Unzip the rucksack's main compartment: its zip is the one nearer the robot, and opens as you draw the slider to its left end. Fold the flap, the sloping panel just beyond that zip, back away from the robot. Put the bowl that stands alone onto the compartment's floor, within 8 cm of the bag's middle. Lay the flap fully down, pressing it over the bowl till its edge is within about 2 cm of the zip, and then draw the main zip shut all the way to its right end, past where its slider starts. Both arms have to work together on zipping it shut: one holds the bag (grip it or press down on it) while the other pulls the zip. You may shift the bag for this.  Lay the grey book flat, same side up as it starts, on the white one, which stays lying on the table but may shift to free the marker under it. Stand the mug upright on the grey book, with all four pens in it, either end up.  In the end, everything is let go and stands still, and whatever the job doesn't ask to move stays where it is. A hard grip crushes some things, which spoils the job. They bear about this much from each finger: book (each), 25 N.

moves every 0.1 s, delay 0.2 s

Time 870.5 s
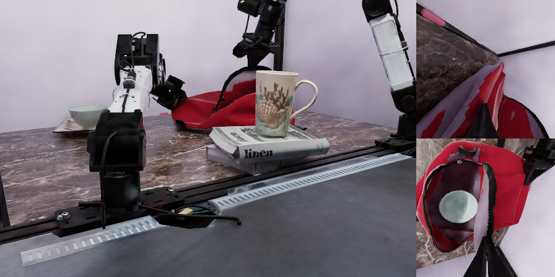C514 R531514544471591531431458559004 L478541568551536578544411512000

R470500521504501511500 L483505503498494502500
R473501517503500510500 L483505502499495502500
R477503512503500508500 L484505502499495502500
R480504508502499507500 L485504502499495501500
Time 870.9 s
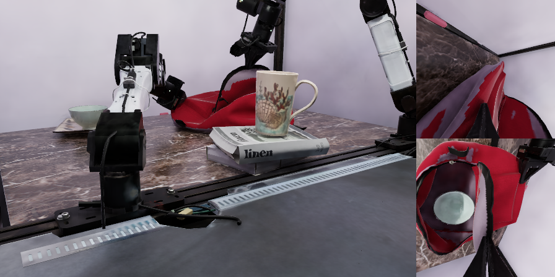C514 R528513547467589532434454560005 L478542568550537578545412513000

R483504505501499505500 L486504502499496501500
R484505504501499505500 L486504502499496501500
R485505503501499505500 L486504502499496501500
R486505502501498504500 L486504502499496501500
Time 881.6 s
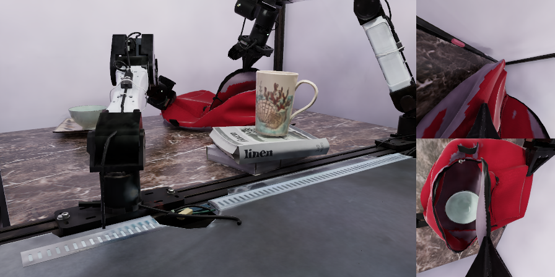C514 R527516552468589531432455558009 L468542570541538583546413517000

R500489501501501503500 L517503495498505498500
R500484501502502504500 L517503495498505498500
R500484501502501504500 L517503495498505498500
R500484500502501504500 L517503495498505498500
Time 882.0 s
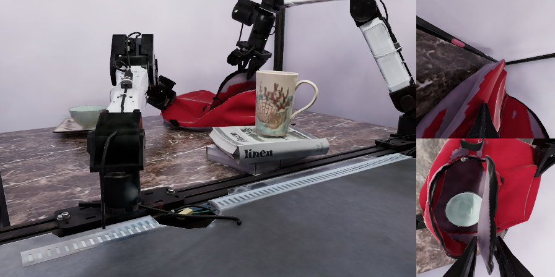C514 R527520552470591529430458558033 L468542570541538583546413517000

R500485500502501504500 L517503495498505498500
R500486500502501504500 L517503495498505498500
R500490501502501503500 L517503495498505498500
R499496501 L517503495498505498500
R500503501 L516503495498505498500
R500506500 L517503495498505498500
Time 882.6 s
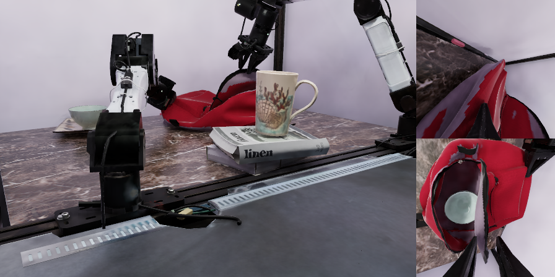C514 R527515552466589531432454557033 L468542570541538583546413517000

R500505500 L517503495498505498500
R500506500 L517503495498505498500
R501506499 L517503495498505498500
R501506499 L517503495498505498500
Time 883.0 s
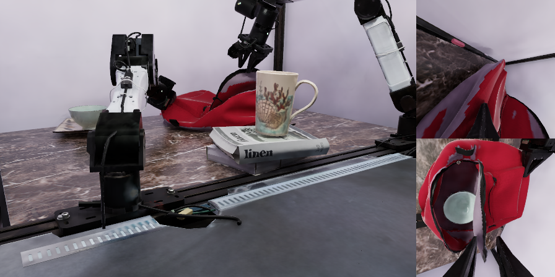C514 R527515552466588532433453557033 L468542570541538583546413517000

R501506500 L517503495498505498500
R501504500 L517503495498505498500
R500503500 L517503495498505498500
R500503500 L517503495498505498500
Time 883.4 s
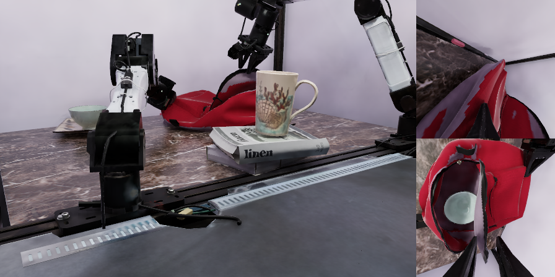C514 R527515552466589531432454558033 L468542570541538583546413517000

R500503500 L517503495498505498500
R500503500 L517503495498505498500
R500503500 L516503495498505498500
R500502500 L517503495498505498500
R500503501 L517503495498505498500
R500502500 L517503495498505498500
R500502500 L517503495498505498500
R500502500 L517503495498505498500
R489503503500495504500 L514504496498506498500
R479503504502489508500 L512505496498506498500
R478506506502489508500 L509504497498506498500
R483507508502491506500 L506503499499505498500
R485501511502495505500 L506503499499505498500
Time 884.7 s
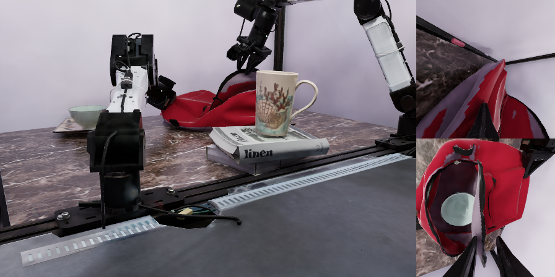C514 R524517553463587531432452555033 L468542570542539582546413518000

R486497512502497504500 L507503498499504499500
R482492513503498506500 L506503498500503499500
R477484515505498508500 L506503498500503499500
R475478516506497510500 L506503498500503499500
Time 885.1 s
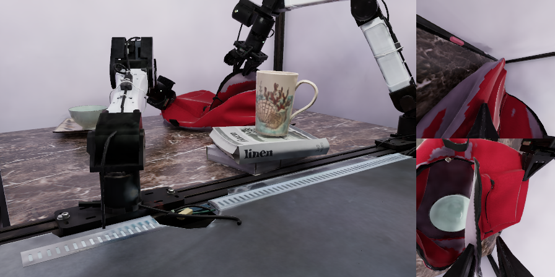C514 R522521555462587531431451553033 L468542570544539581545412517000

R473476518507497511500 L506502498500503499500
R474479518507497511500 L506502498500503499500
R475482517507498510500 L506502498500503499500
R478485516506498508500 L506503498500503499500
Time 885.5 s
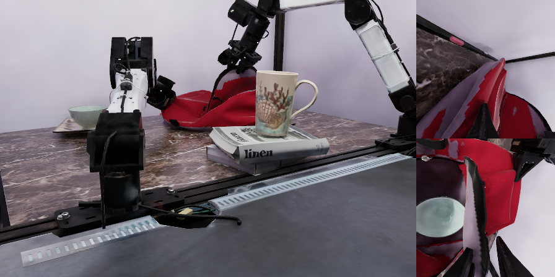C514 R516519559457583534434445551033 L468542570544539581545412517000

R481486515505498507500 L506503498500503499500
R493480507504498505500 L506502498500503499500
R504473499503498503500 L506502498500503499500
R512465493503498503500 L506503498500503499500
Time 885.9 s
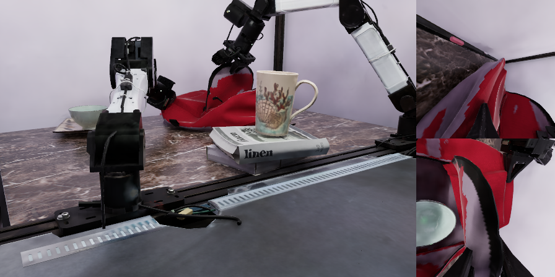C514 R512519562454581536436442550033 L468542570544539581545412517000

R518459488502498503500 L506503498500503499500
R527456481500498501500 L507503498500503499500
R535458475498498498500 L506503498500503499500
R537467472497498496500 L506502498500503499500
